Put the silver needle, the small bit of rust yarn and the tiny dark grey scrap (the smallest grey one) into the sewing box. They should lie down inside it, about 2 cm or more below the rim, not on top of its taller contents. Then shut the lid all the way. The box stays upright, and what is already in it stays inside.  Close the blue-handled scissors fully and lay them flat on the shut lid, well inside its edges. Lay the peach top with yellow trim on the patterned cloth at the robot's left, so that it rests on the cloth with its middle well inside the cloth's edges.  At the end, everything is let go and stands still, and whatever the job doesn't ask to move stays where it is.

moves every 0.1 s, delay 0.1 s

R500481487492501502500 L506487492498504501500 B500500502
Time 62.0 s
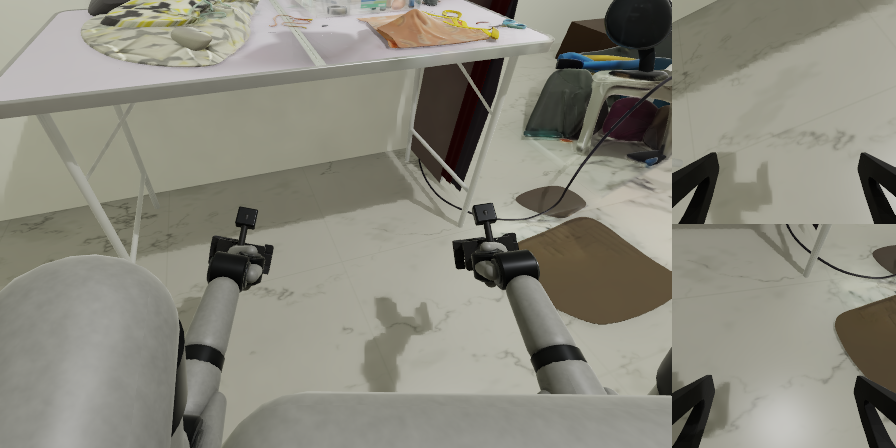C546 R588657384515564575597477500089e576605265 L444661382485566573597523499089e454605264

R501463474484502504500 L510475483495507503500
R501450472484501505500 L514469479494510503500
R504455470482502505500 L514472477493510503500
R503451479487501503500 L513474476493509504500
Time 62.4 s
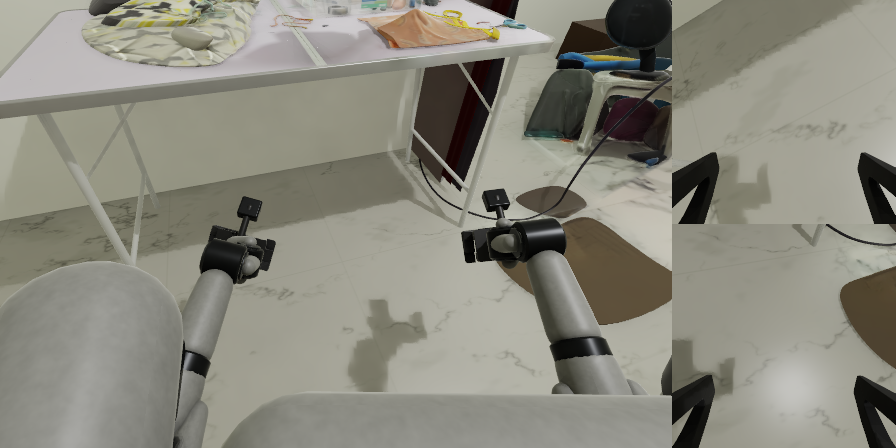C546 R587643370511583555599485502089e580603265 L449648376491570570595527486089e448604260

R502439493494501502500 L514473477493509504500
R502437499 L514472478493510503500
R503440504502498500500 L513471479494510503500
R507459502500500498500e515468507 L507483488497505502500
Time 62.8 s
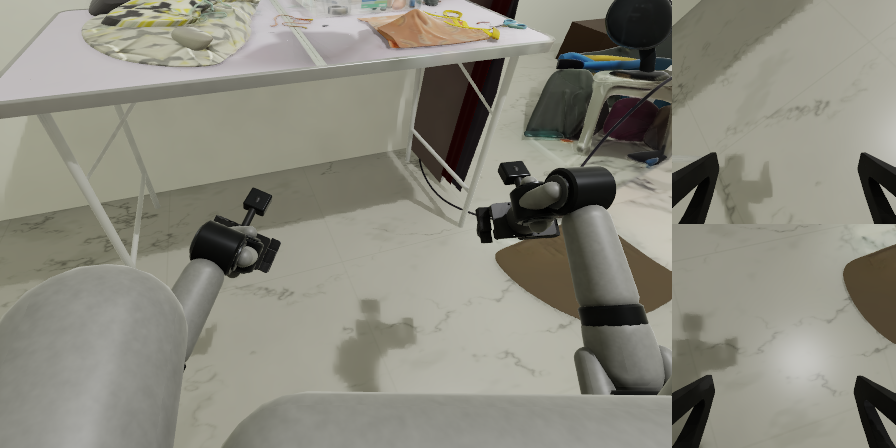C546 R585624368507586551599489504089e584598270 L454638368496576565592529473089e440600257

R511455503502500497500 L508480487496506502500
R502468501499502499500 L506484490496504502500
R502458503502499500500 L507477486495505503500
R501467501498502500500 L505482490497504502500
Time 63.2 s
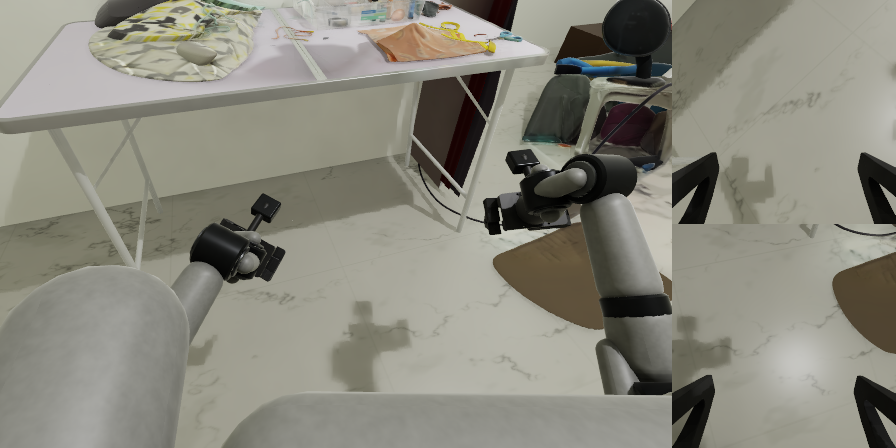C545 R588616367508585552599488504089e590592269 L460637361499579561588529463089e437595254

R503458502502499500500 L506477487496506502500
R502466502500500499500 L505483491498504501500
R501478501498502499500 L501491495
R503468502500501499500 L506482490497504502500
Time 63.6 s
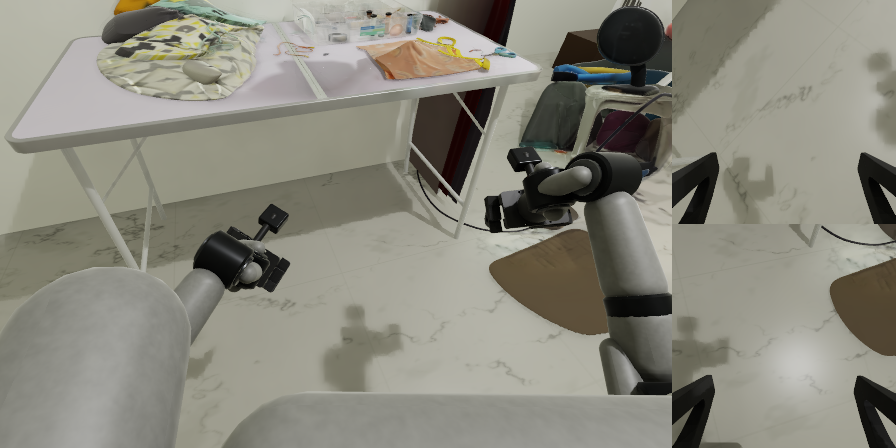C546 R589617368510585552599486503089e589593270 L461642359502580560585530457089e434594254

R497470501499501500500 L505485489496503502500
R500459502502498500500 L507475487497505503500
R501469500498501500500 L503481492498504502500
R501460501501498500500 L507477487496506502500e489460502
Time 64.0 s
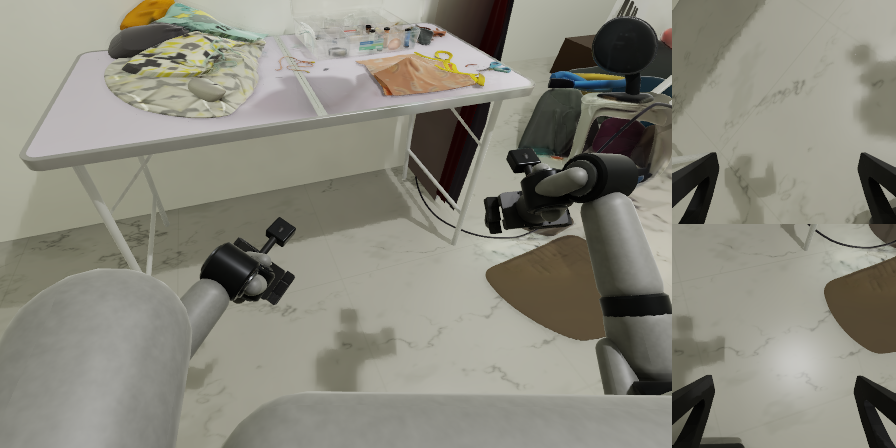C546 R586612371509585552599487504089e587589273 L463642358503583556582529452089e432590256

R502468501500501500500 L503482492498504502500
R502478501498503499500 L499489497
R503467502500501499500 L503480493498503503500
R500470500499501499500 L505483491497503502500
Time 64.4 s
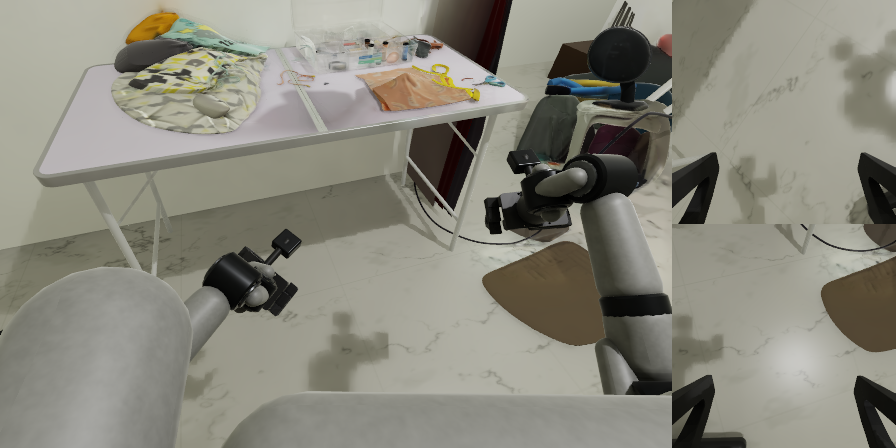C546 R590616367510585552599487502089e589592270 L467650352505585552579529445089e432591254

R501459502502499500500 L508474489497506502500
R502469500498502499500 L502480494498504503500
R502460501501499500500 L505475489497506503500
R503468501500500499500 L504481492498504502500
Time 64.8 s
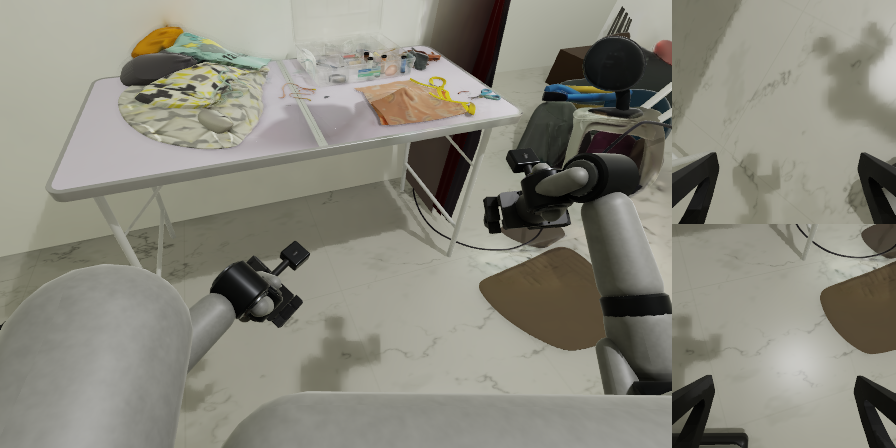C547 R586621362508585552599488504089e587598265 L468660342506588548574528439089e428595249

R503479500498503498500 L501488497
R504468501500501499500 L503481493498504502500
R498471500498501500500 L505483492497503501500
R501460501501499499500 L509473490497505502500
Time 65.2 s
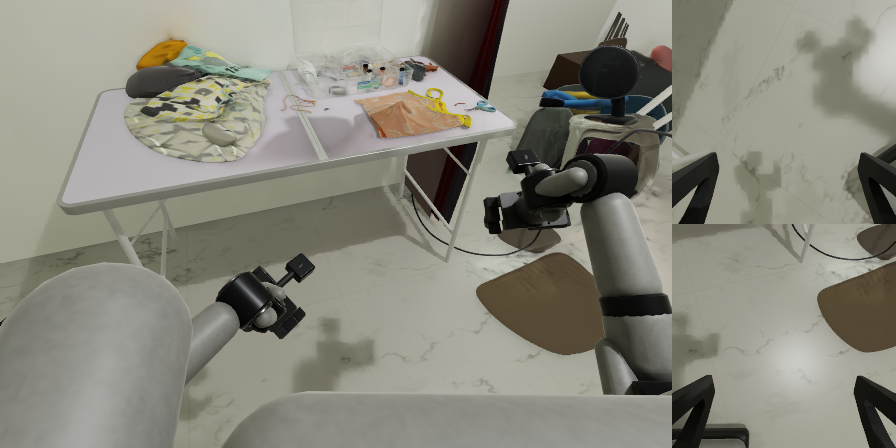C545 R590612371509585552599487504089e590589273 L474656346508589544570527434089e432586257

R502468500498502499500 L503480494498504502500
R501459501501499500500 L508474489497506502500
R503469501499501499500 L503481493498504502500
R502479500497503498500 L500489497
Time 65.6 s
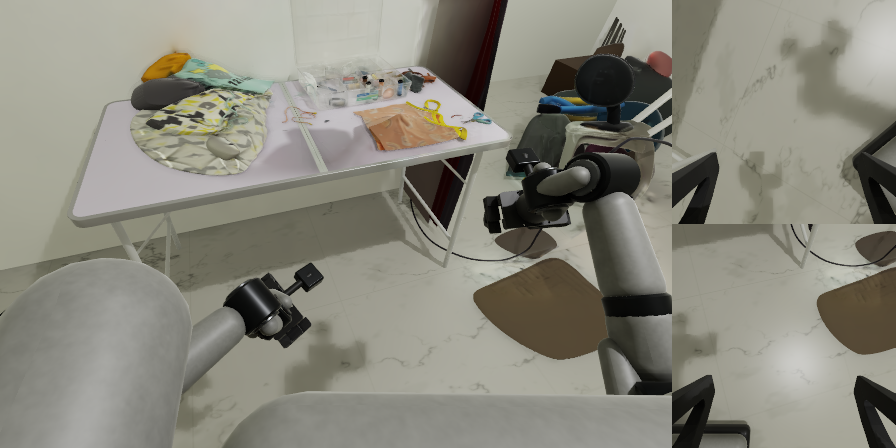C546 R587617368508585553599488504089e588594270 L474663340508591541566526429089e429590255

R503467501500501499500 L503481493498504503500
R497470500499501500500 L507482491498504502500
R501459501501499500500 L510473489497506501500
R503470499498502499500 L503479495498503502500
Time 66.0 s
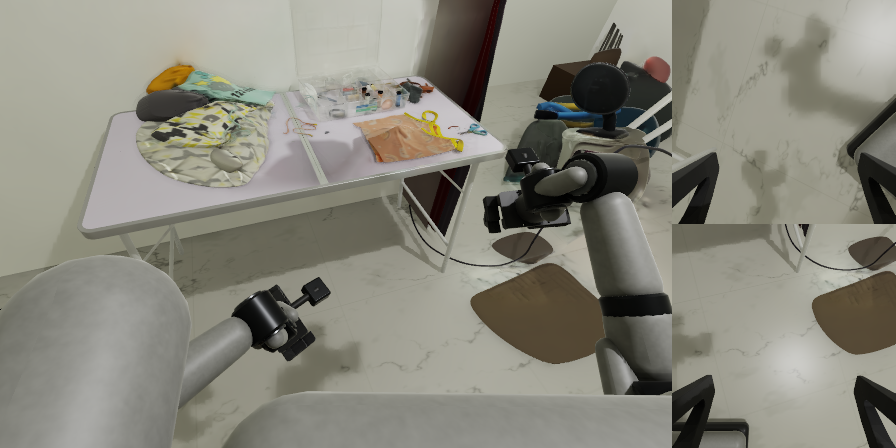C546 R585613369508585552599488504089e587589271 L475664338509592537560525424089e427585258

R506482493494496497500 L505477490497505503500
R507492487491490497500 L507472486496507503500
R506494489493491498500 L508475488496506502500
R510492491495491496500 L503474492497505503500
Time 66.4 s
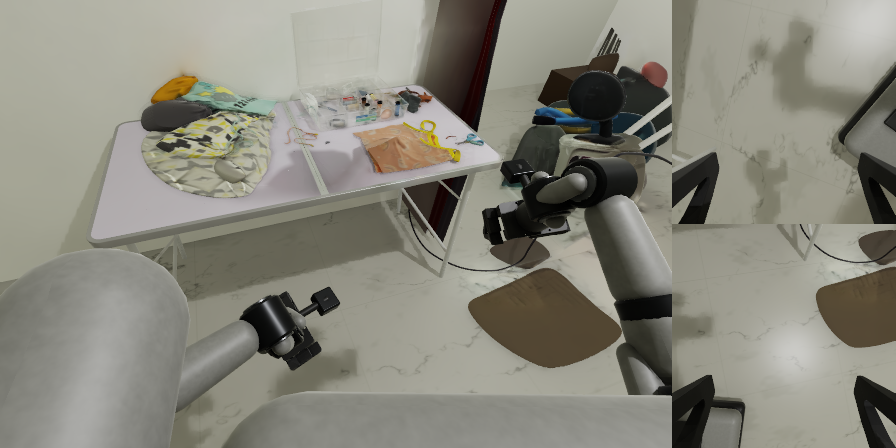C546 R592622364507589546598485513089e599590269 L484667332510594533553522418089e431588259

R506495488493486498500 L505474485496507504500
R508495491494490497500 L507480487497506502500
R512492493495491496500 L505479491497505503500
R506495489494487497500 L507474485495507504500
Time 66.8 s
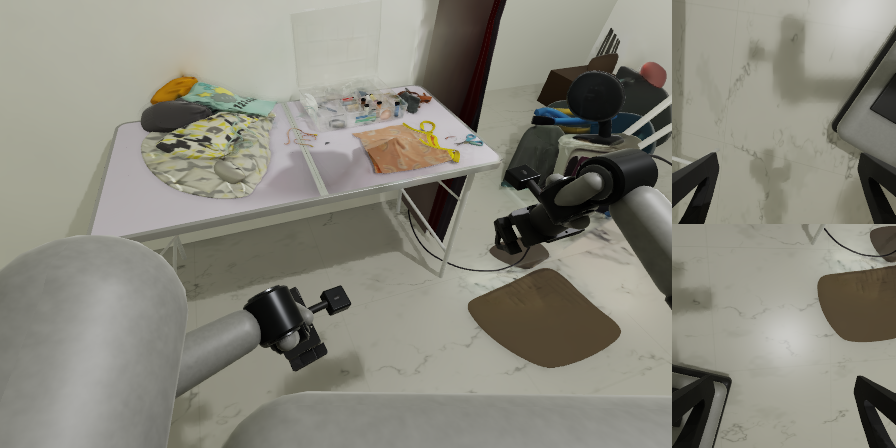C546 R590624361501593538594486531089e607580269 L484661327508596526546519413089e426584264

R510495491495490497500 L508477489497506502500e494479515
R511491493496490497500 L505477493498505503500e495478516
R508493490494487497500 L504474488497507504500
R512494491495491496500e514454501 L505478490497506503500
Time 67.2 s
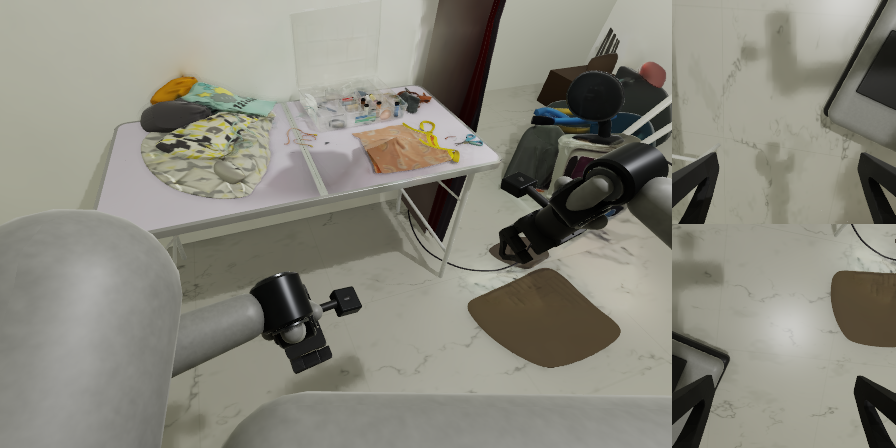C546 R590625355497596529588489546089e615567268 L488653322508598520537516409089e424577269

R513490495496491496500e510455502 L506477492497506503500
R513491493495488496500 L509474486496507503500
R512490495496491497500 L509478488497505501500
R511490495496491497500 L509476492497505502500e502478517
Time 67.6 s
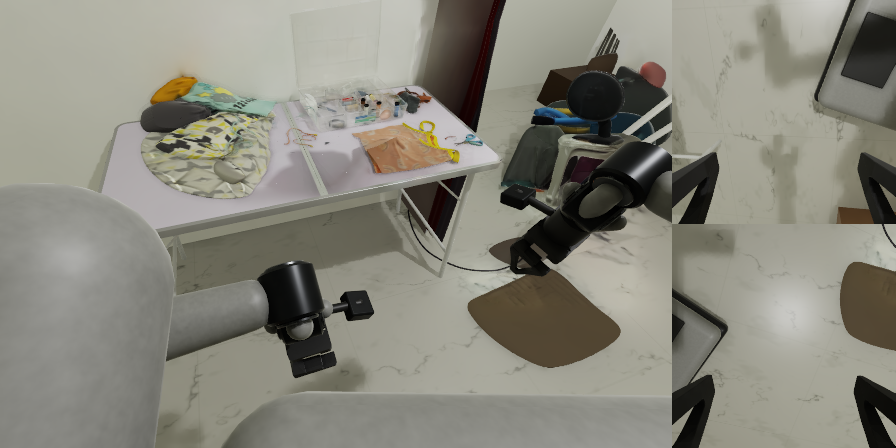C546 R593625350496598519578491562089e619551268 L491642316506599515528513405089e424569275

R510494491494487497500 L510474485495507503500e504474522
R509494492496491497500 L508477495499506502500
R510491496497492497495 L506478496499506503495
R508493494496489497495 L508478487496506503495
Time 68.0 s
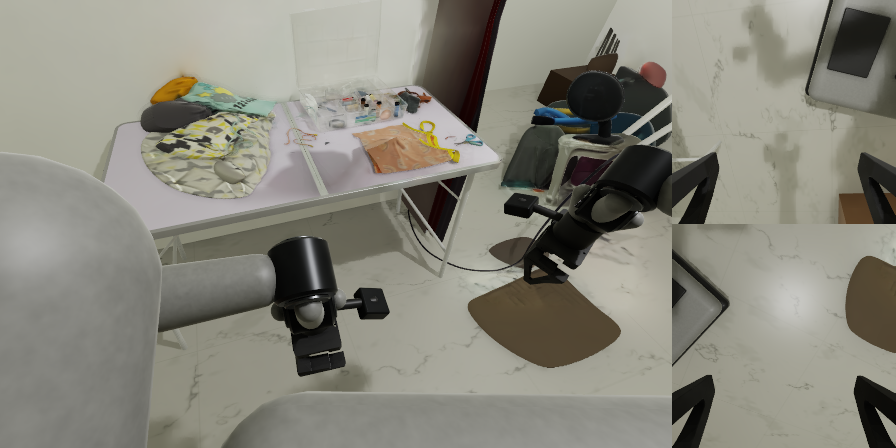C546 R595625345497599511567494574087e620544267 L494634311503600508519507402087e425562281

R508494492495490498500 L511477488497506501500
R507493497498495498500 L505485500501504501500
R506493499499496498500 L503489496499503502500
R505495497498495498500 L504489494498503502500
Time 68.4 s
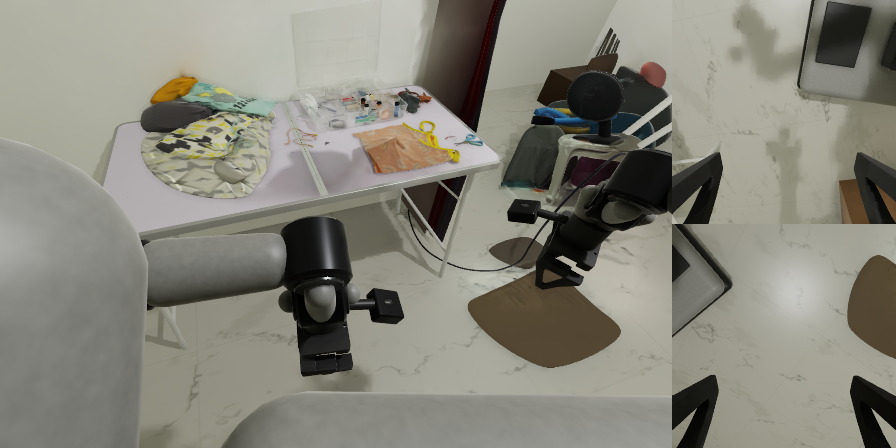C546 R597625342498600505560497580084e620540266 L497628307503600504513503401084e427556285

R504495497498495499500 L504489497500503501500
R504494500499496499500 L501492499500502502500
R504494500499496499500 L501494496
R503495499499497499500 L501493499500502501500
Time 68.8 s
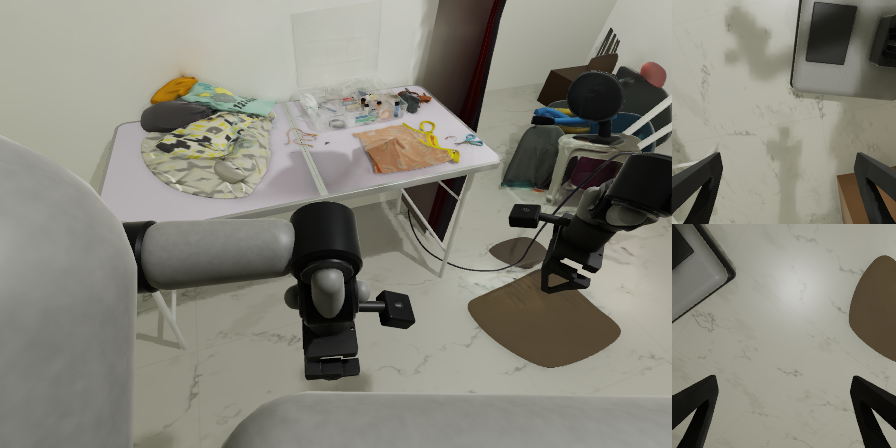C546 R598625340498600501554500584084e620538266 L500624304502600501509501400084e428552288

R504495499499497498500 L500494500
R504495499499497499500 L502494499500502501500
R503494500499497499500 L502495498e505486506
R504494501 L501496500e504487505
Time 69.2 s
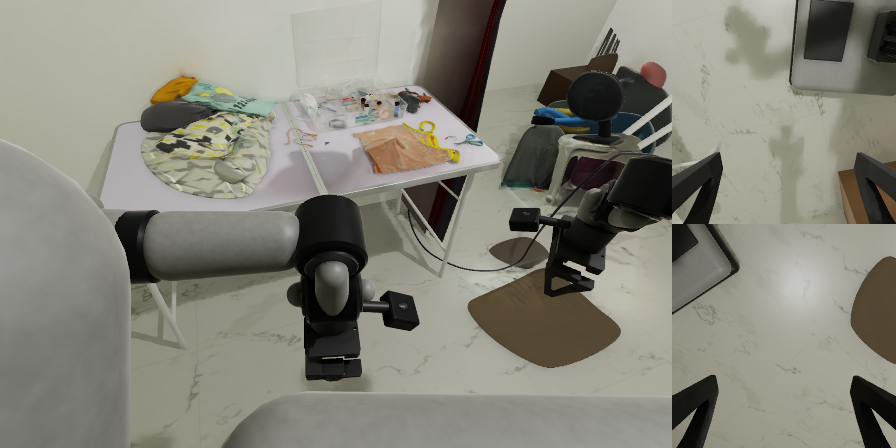C546 R598625338499600499550502586084e620538265 L500622302501600499506499400084e429550290

R502495503 L500498505
R502495503 L501500503
R502495502 L501500503
R501495502 L500500503
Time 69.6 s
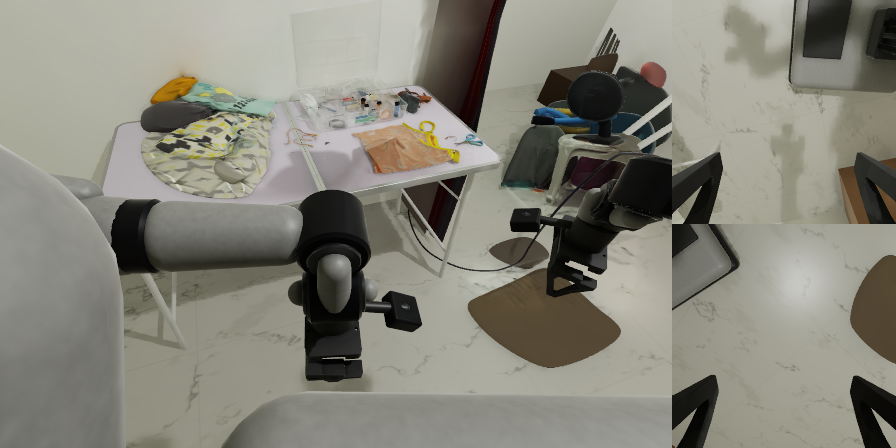C546 R598625339500600499550501587084e620537265 L500621302500600500506500400084e430547290

R501496502 L500500502
R501498501
hold
hold
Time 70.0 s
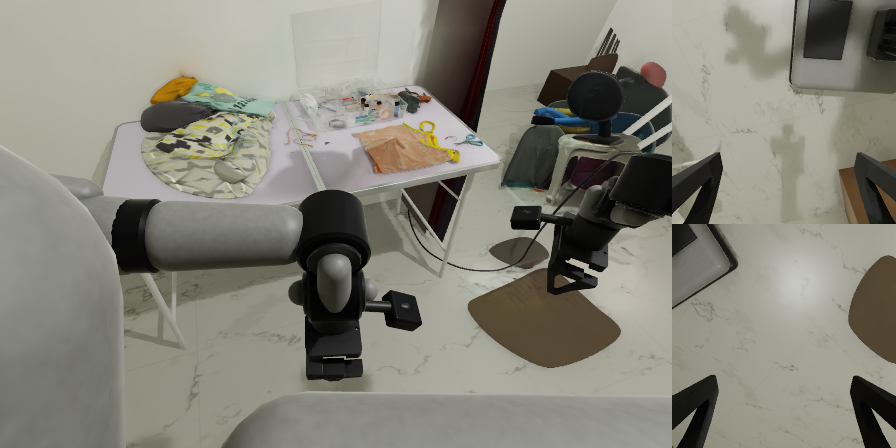C546 R599624339500600499550501587084e620537266 L500621303501600501506500400084e430547291

hold
B505499501
B510498502
B514497503
B517496503
B518495504
B519495504
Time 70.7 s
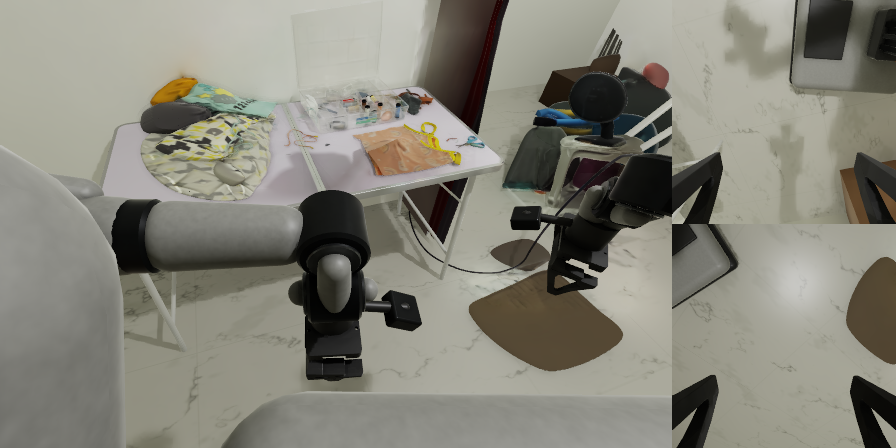C546 R596621339500600499549501587084e618534266 L498618302501600501507501400084e428544289

B519495504
B519495503
B519495503
B519495504
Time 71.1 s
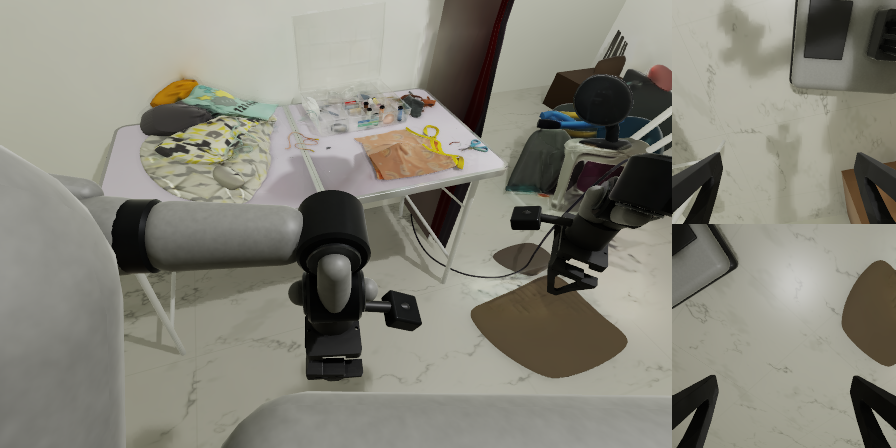C546 R597625340500600499549501587084e619538266 L499622303501600501507501400084e429548291

B519495504
B519495504
B519495503
B518495503
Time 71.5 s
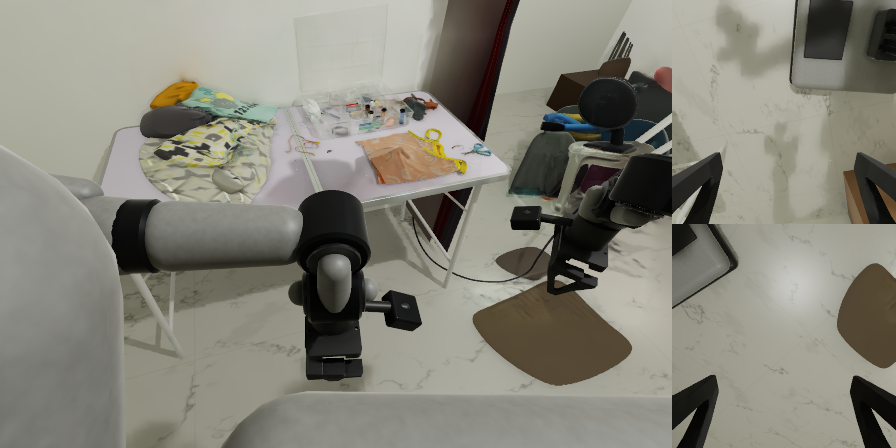C546 R598623339500600499550501587084e618535265 L499620304501600501506501400084e429546291

B518495503
B518495504
B519495504
B519495504
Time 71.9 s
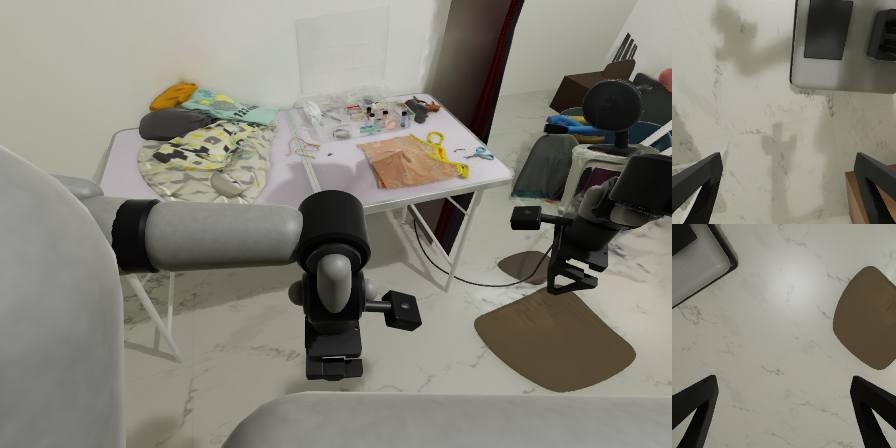C546 R597623341500600499550501587084e617536267 L498620305501600501506501400084e428546293

B519495503
B519495503
B519495504
B519495504
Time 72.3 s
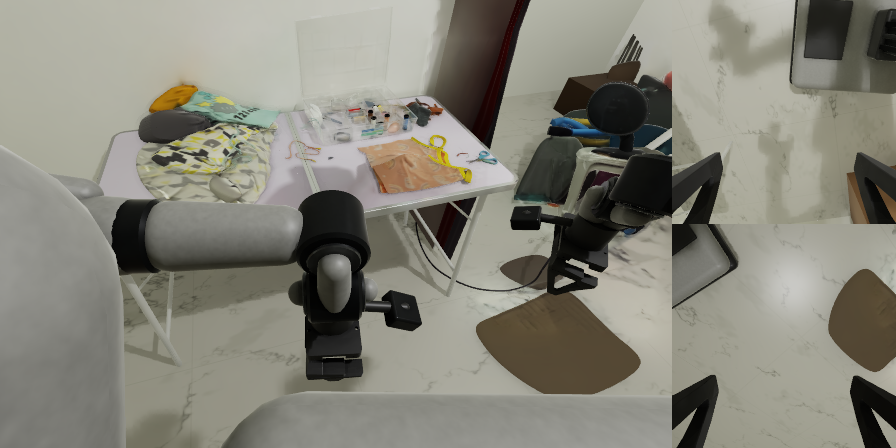C546 R602623335500600499548501587084e624536262 L504620298501600501508501400084e434546284

B519495504
B518495503
B518495503
B518495503
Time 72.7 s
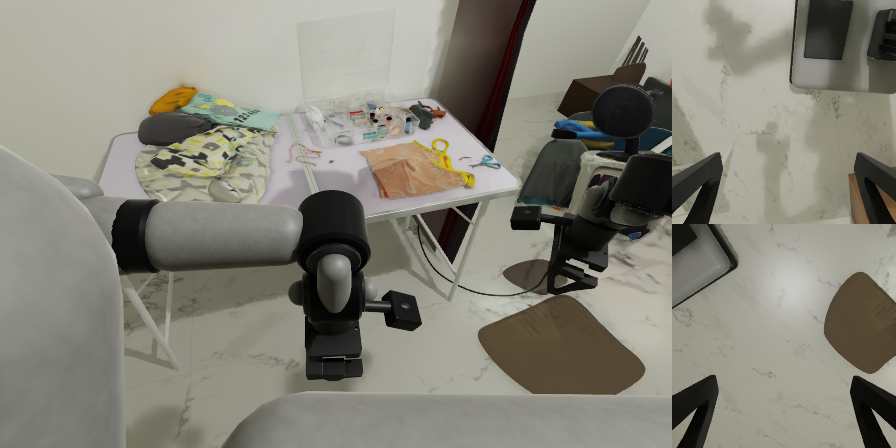C547 R600625335500600499551501586084e621538261 L501623300501600501505501400084e431548288

B519495504
B519495504
B519495504
B519495504
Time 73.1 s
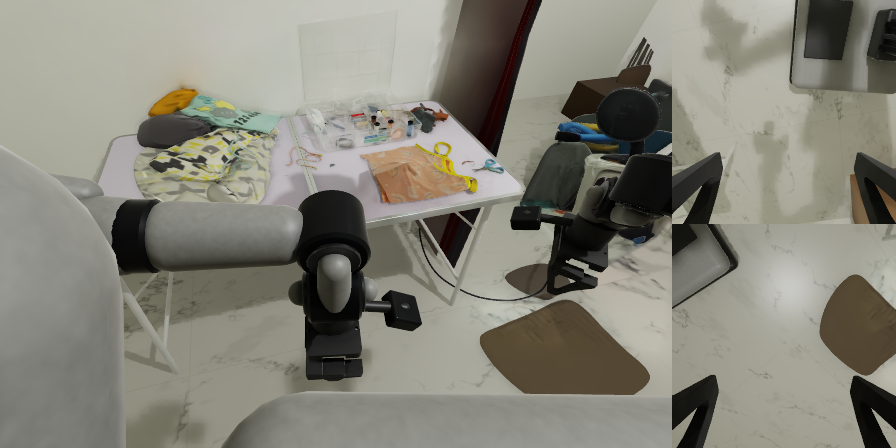C545 R598622338500600499550501587084e619535264 L499620302501600501506501400084e429546290

B519495503
B519495503
B519495504
B518495503
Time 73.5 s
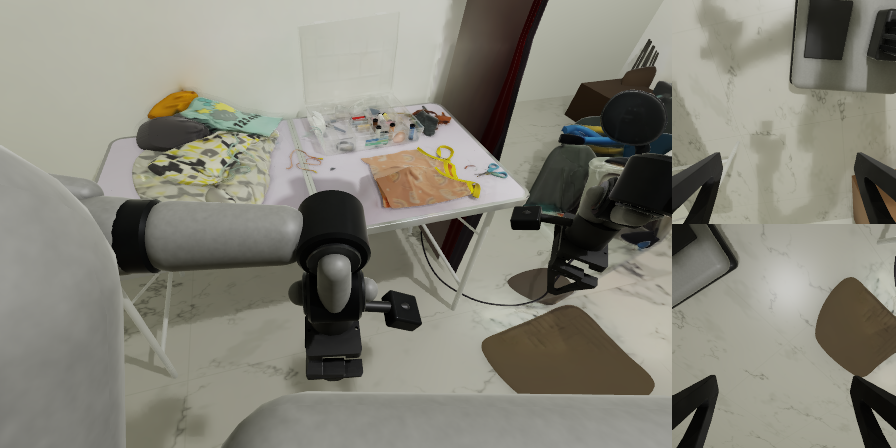C546 R599623337500600499550501587084e620535263 L500620301501600501506501400084e430546288

B518495504
B518495504
B519495503
B519495503
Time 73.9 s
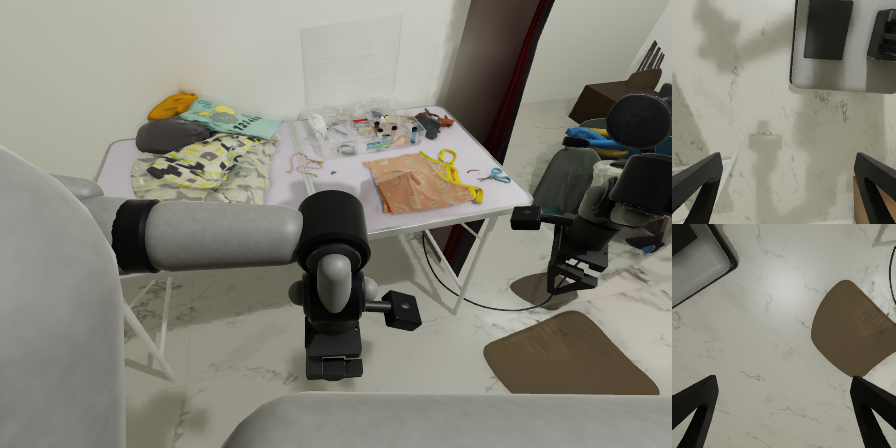C546 R601624338500600499550501587084e622537265 L503622302501600501506501400084e433547290

B519495504
B519494504
B518495504
B518495503
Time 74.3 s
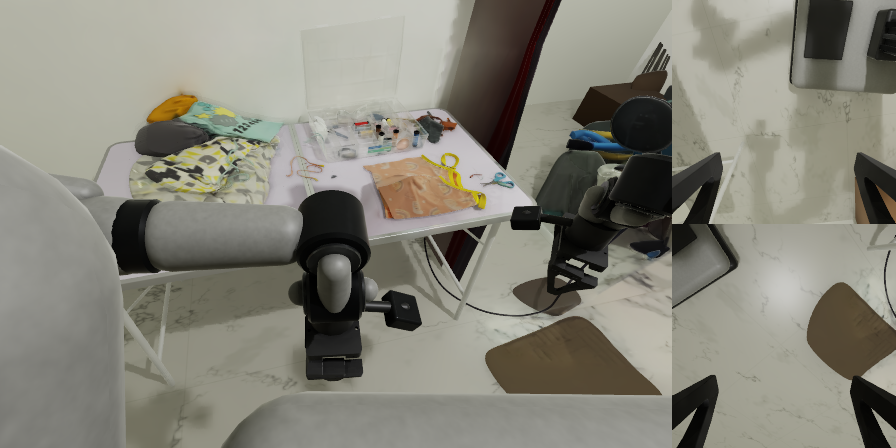C546 R603620336500600499550501587084e625533262 L505618300501600501506501400084e435544287

B518495503
B519495503
B519495504
B519495504
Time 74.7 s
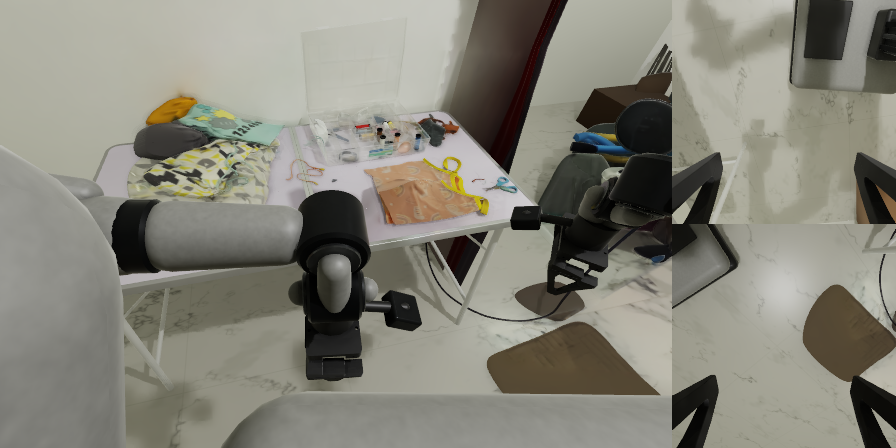C546 R597625340500600499549501587084e619537266 L499622303501600501507501400084e429548290

B519495504
B519495504
B519495503
B519494503
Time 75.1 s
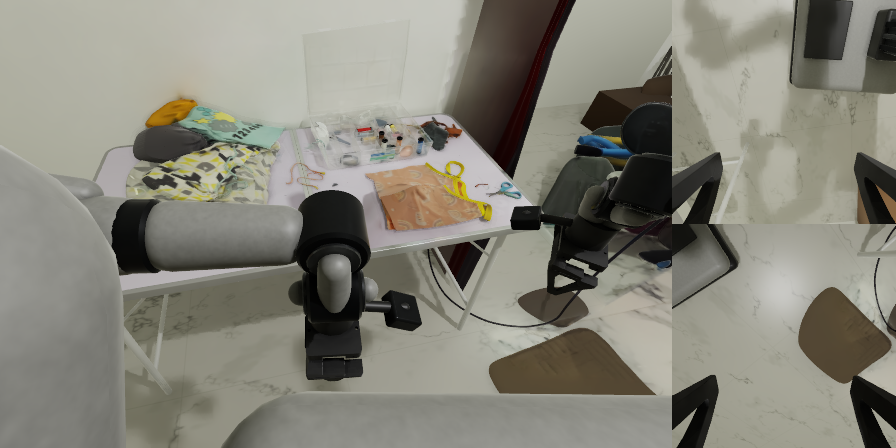C546 R601626336500600499550501587084e622539262 L503623300501600501506501400084e433549288

B518494504
B518495504
B518495503
B519495503
